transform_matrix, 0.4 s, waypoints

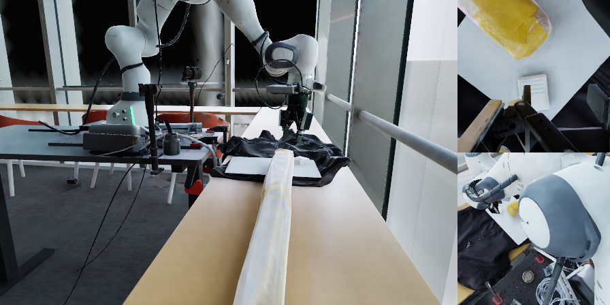R 633 -124 105, -12 -16 -98, -68 73 -4, 61. Camera 634 -1240 325, -19 95 -24, 98 20 0
matrix: -0.722 -0.682 -0.117 0.633 -0.665 0.730 -0.157 -0.124 0.192 -0.036 -0.981 0.105; gripper: 0.061

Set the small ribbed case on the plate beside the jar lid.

matrix: -0.615 -0.775 -0.144 0.663 -0.755 0.632 -0.177 -0.133 0.228 0.000 -0.974 0.081; gripper: 0.073
